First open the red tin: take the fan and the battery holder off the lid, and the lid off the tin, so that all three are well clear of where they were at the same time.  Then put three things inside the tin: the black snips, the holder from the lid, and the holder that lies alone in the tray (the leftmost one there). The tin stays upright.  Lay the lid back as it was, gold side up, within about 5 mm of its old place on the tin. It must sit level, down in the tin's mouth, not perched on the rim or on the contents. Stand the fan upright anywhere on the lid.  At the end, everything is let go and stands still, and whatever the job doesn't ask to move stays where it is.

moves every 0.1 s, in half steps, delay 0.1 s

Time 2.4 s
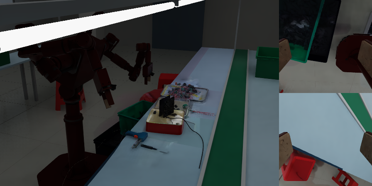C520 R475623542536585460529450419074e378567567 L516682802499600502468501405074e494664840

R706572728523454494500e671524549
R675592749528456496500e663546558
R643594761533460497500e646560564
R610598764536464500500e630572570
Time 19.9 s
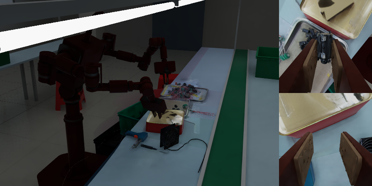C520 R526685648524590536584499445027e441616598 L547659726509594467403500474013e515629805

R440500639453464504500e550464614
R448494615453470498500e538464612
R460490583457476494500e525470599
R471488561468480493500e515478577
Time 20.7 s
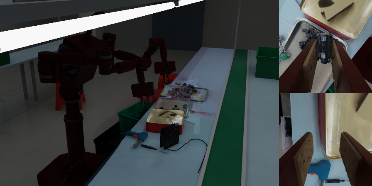C520 R511683683518598496596481479027e453607631 L547659726509594467403500474013e515629805

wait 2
R509540497e499524504
R524614489e498568513
R521628486e497574516
R505564492e496536508
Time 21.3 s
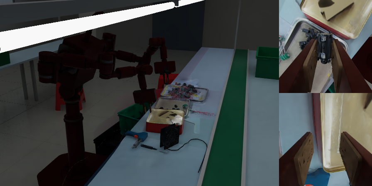C520 R514697680518598495596481479027e453613632 L547659726509594467403500474013e515629805

R498512501
hold
hold
hold
R500500500500498500473
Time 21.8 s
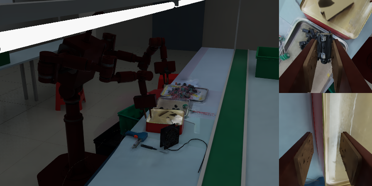C520 R515703680518598495596481478027e453617633 L547659726509594467403500474013e515629805

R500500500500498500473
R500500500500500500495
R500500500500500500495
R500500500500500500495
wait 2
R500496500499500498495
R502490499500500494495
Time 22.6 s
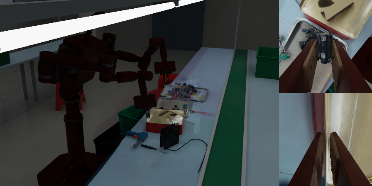C520 R514702680518598495596481479006e453617633 L547659726509594467403500474013e515629805

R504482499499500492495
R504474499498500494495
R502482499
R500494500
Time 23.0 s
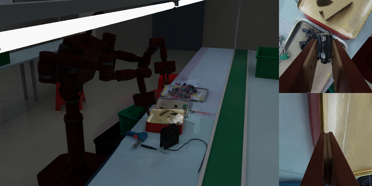C520 R515698680523597495595477480000e453615631 L547659726509594467403500474013e515629805

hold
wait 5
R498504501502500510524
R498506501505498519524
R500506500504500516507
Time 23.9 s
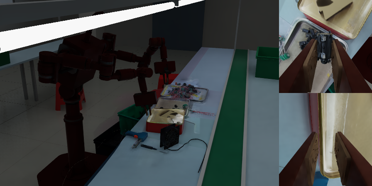C520 R515698680518598495596481480020e453614633 L547659726509594467403500474013e515629805

R499506503503500508500
R499506503502500506500
R498506501501500508500
R498506501500500506500
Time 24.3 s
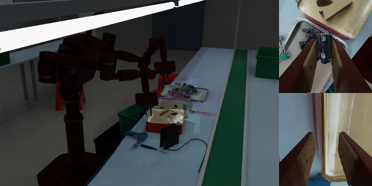C520 R515699680511599497597489480024e453615637 L547659726509594467403500474013e515629805

R499506503501500504500
R499504503
R500504500501500502500
R500504500e498516507
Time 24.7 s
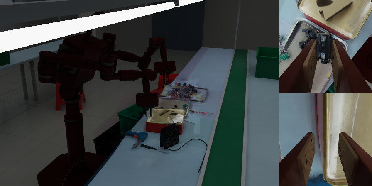C520 R515700680508600498598492479024e453616639 L547659726509594467403500474013e515629805

R500504500501500502500e498516507
R499504503
R498506501
hold
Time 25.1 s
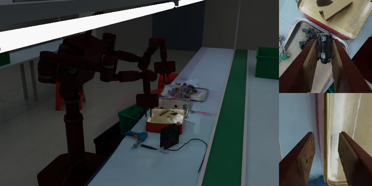C520 R515701680506600498598493479024e453618640 L547659726509594467403500474013e515629805

R500502500
R500504500
R502504499
hold
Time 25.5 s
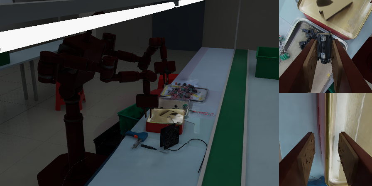C520 R514702680506600498598494479024e453619640 L547659726509594467403500474013e515629805

hold
Re498508505
Re498508505
hold
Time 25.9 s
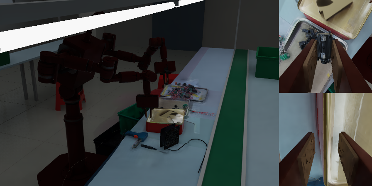C520 R515702680507600498598493479024e453619640 L547659726509594467403500474013e515629805

hold
hold
hold
hold
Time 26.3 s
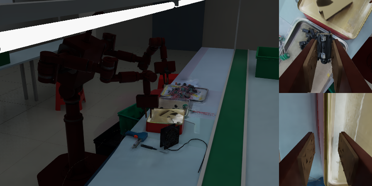C520 R515702680507600498598493479024e453619640 L547659726509594467403500474013e515629805

hold
R500502500501500502476
R500502500501500502476
R500500500500500500493
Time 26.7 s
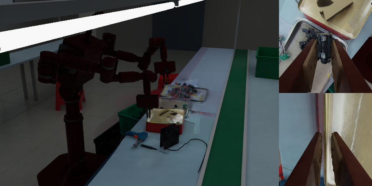C520 R515702680506600499598494479007e452620641 L547659726509594467403500474013e515629805

R500500500500500500495
R501500502500500500495
R500502500500500500495
R499500498497500491495
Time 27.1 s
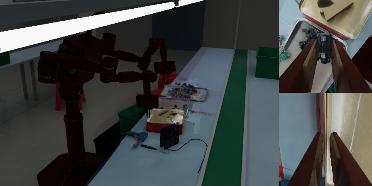C520 R515702680506600499598494479006e452620640 L547659726509594467403500474013e515629805

R500498500495500481495
R499500498496500478495
R499500498496500476495
R500498500497498486495
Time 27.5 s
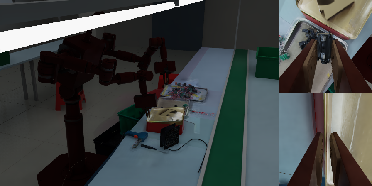C520 R515702680520598496596480479006e452621633 L547659726509594467403500474013e515629805

R501500497
Re499510503
hold
hold
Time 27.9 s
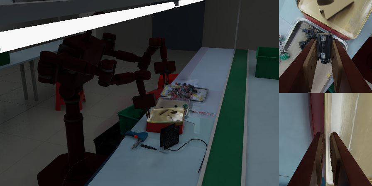C520 R515702680524597495595476480006e452622630 L547659726509594467403500474013e515629805

hold
hold
hold
R500494500
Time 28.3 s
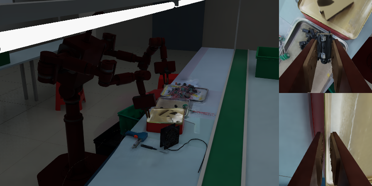C520 R515702680524597495595476480006e452622630 L547659726509594467403500474013e515629805

R500488500
R500480500
R503474501
R502484499
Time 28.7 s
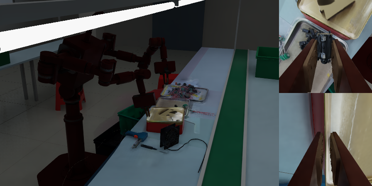C520 R514700680523597495595476480006e452621630 L547659726509594467403500474013e515629805

R502496499
hold
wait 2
R494460479500504500495e500478477
R481386437500514500495e495434434
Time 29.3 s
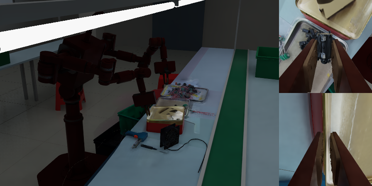C520 R514697680523597495595476480006e452618628 L547659726509594467403500474013e515629805

R479372429500514500495e491426429
R490436461500506500495e493462464
R500488489
hold
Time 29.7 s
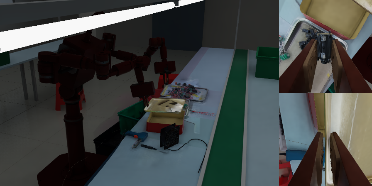C520 R512678670523597493593476473006e451608618 L547659726509594467403500474013e515629805

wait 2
R501500485500502500495e497500491
R501500444500510500495e488498462
R499502392500520500495e476498428
R492502348500528500495e460498400
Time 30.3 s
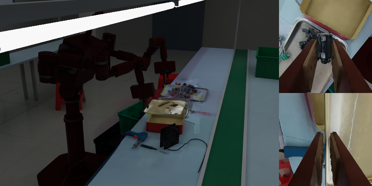C520 R512679665522597493592477470006e450608615 L547659726509594467403500474013e515629805

R476502317497534499495e443496383
R461502297497540499495e423494375
R442500298500540500495e408492376
R427498310500540500495e397490386
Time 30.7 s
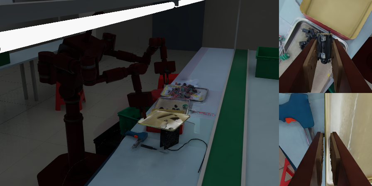C520 R505679622520597486580476446006e435607589 L547659726509594467403500474013e515629805

R421498335500536500495e398492407
R422498360500532500495e405492426
R434498399500524500495e423494447
R460498442500514500495e453496470
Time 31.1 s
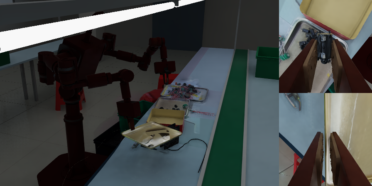C520 R489679590515597481564476427006e416606570 L547659726509594467403500474013e515629805

R486500478500506500495e481498490
R497500497
hold
hold
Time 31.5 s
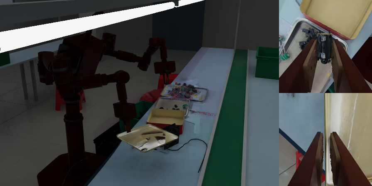C520 R485679585515597481561476425006e411607567 L547659726509594467403500474013e515629805

hold
R502542487502504499495e497520499
R498632458502510499495e490562497
R479694437501512502495e482588498
R469664450499510503495e483574500
R482574479e492532501
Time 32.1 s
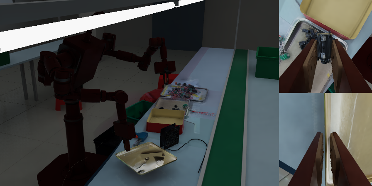C520 R485702577514597481557476421006e409616567 L547659726509594467403500474013e515629805

R497514497
hold
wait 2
R500510500503500501495e501506502
R498526501508500505495e505516507
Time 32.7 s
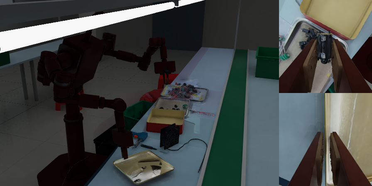C520 R481712574513597480555476420006e408620567 L547659726509594467403500474013e515629805

R499530503508500505495e507518508
R499516503e503508503
hold
hold
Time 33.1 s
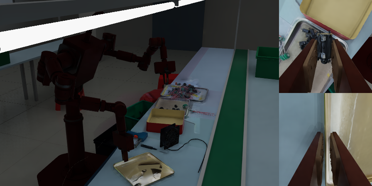C520 R482716574511598484556481419006e409623568 L547659726509594467403500474013e515629805

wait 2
R500500500500500500522
R500500500500500500522
R500500500500500500506
hold
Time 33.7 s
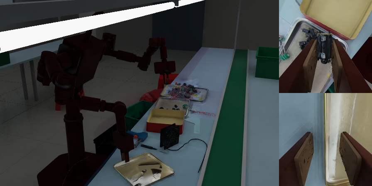C520 R482716575511598484556481419027e408622568 L547659726509594467403500474013e515629805

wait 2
R500488500
R500476500
R502484499
R500484500
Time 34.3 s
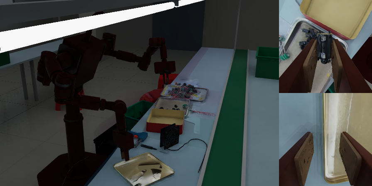C520 R482714575511598484556481419027e408622567 L547659726509594467403500474013e515629805

R500476500
R500472500
R500472500
R499476498
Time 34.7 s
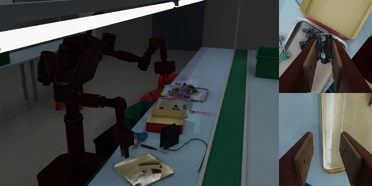C520 R482709575510598484556481419027e408619567 L547659726509594467403500474013e515629805

R500488500
hold
hold
hold
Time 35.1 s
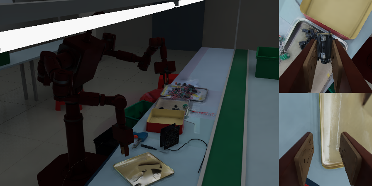C520 R482707575510598484556481419027e408618566 L547659726509594467403500474013e514629804

L499510492e498502494
L494538470503500503490e492508477
L487574445505500509490e484512455
L477602425506500511490e475518437
L470622417510498509490e466522425
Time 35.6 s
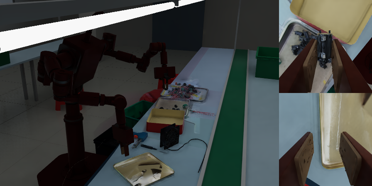C520 R482707575510598484556481419027e408618566 L545667720506595469404498473013e513630800

L466632419511498507490e457524418
L464634424510496503490e449526417
L466624436509496497490e444524422
L470606447508498493490e445518431
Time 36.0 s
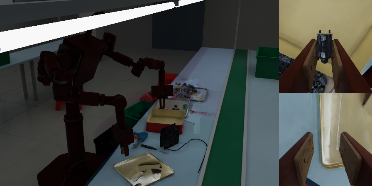C520 R482707575510598484556481419027e408618566 L538699701502597477405496470013e503636781

L477584459506498494490e449514440
L483558472504500494490e458510456
L490534484e476506475
L495512493e491502493
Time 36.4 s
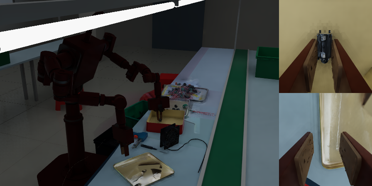C520 R482707575510598484556481419027e408618566 L534715694507598481405501469013e494639770

hold
hold
hold
hold
L500500500501500497520
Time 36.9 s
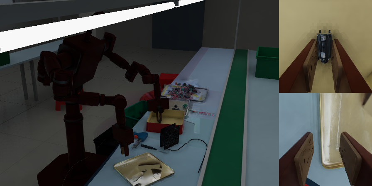C520 R482707575510598484556481419027e408618566 L534716693507598482405501470013e492639768

L500500500501500497520
L501500502500500500507
hold
hold
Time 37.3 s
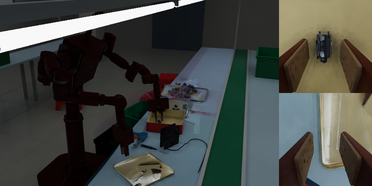C520 R482707575510598484556481419027e408618566 L534716693508598482405502470033e492639768

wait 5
L504488505e509496507
L516454522501502502500e531486527
L531418544e551474547
L536396557501504502500e559468562
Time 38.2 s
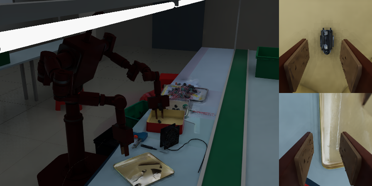C520 R482707575510598484556481419027e408618566 L534711694507598482404502471033e495638771

L529400557e551466558
L521432541501502497500e531476540
L513474519e512490517
L503496503
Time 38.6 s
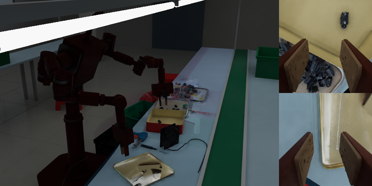C520 R482707575510598484556481419027e408618566 L541692706507598483404502473033e506631783

hold
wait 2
L511504513e503502509
L539514548503504501500e513506529
L567526591503508503500e522512554
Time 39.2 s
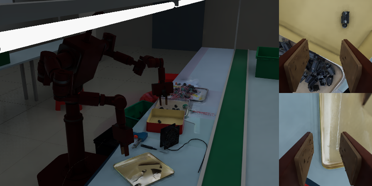C520 R482707575510598484556481419027e408618566 L543692708507598483403502475033e507632785

L585534629503508503500e527516580
L590538655505508502500e524516591
L587538664503508503500e519514595
L571534655503508503500e514512586
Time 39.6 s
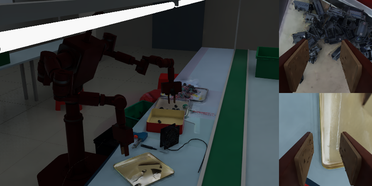C520 R482707575510598484556481419027e408618566 L561700737504599485402501483033e511635801

L551524628503506501500e508508569
L529514579e504506545
L510506533e502502516
L501500504
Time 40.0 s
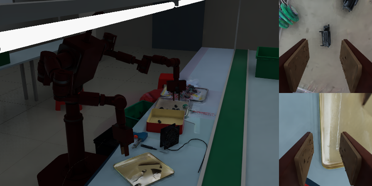C520 R482707575510598484556481419027e408618566 L570704760502599487401500485033e513636814

hold
hold
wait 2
L501526496501496502500e496508489
L500574487501488502500e485526471
